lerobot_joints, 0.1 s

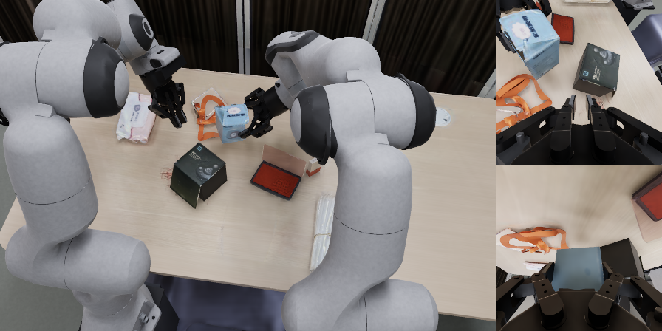R joints 11 32 5 -110 58 121 1, 530 66 98, -25 72 -65, -94 -33 -1, 67. L joints 3 17 6 -118 -26 106 82, 479 227 145, -36 -45 -82, -92 30 23, 17. Camera -225 -111 1106, 52 11 -85, 19 -98 -1
{"right_j1.pos": 11.3, "right_j2.pos": 32.2, "right_j3.pos": 5.4, "right_j4.pos": -109.7, "right_j5.pos": 57.9, "right_j6.pos": 120.8, "right_j7.pos": 0.7, "right_grip.pos": 79, "left_j1.pos": 2.5, "left_j2.pos": 17.5, "left_j3.pos": 6.0, "left_j4.pos": -118.0, "left_j5.pos": -26.2, "left_j6.pos": 106.1, "left_j7.pos": 81.9, "left_grip.pos": 20}

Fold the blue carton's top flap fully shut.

{"right_j1.pos": 9.2, "right_j2.pos": 32.6, "right_j3.pos": 4.3, "right_j4.pos": -107.6, "right_j5.pos": 56.1, "right_j6.pos": 117.2, "right_j7.pos": 1.1, "right_grip.pos": 69, "left_j1.pos": 4.6, "left_j2.pos": 19.9, "left_j3.pos": 6.8, "left_j4.pos": -116.8, "left_j5.pos": -25.6, "left_j6.pos": 101.7, "left_j7.pos": 85.2, "left_grip.pos": 21}
